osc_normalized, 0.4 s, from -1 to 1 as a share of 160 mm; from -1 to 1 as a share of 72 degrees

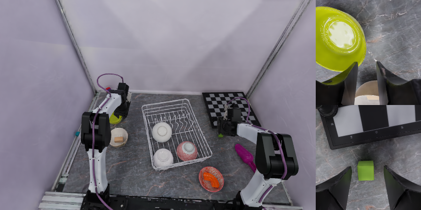R 413 -316 33, 57 -6 -82, -11 -99 0, 52. L 469 305 73, 32 14 -94, -9 -98 -18, 28. Camera -120 47 885, 65 3 -76, 5 -100 0

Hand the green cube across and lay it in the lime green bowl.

[-0.006, -0.004, -0.002, 0.000, 0.002, 0.002, -0.24, -0.684, -0.060, 0.376, -0.110, -0.109, -0.058, 0.05]
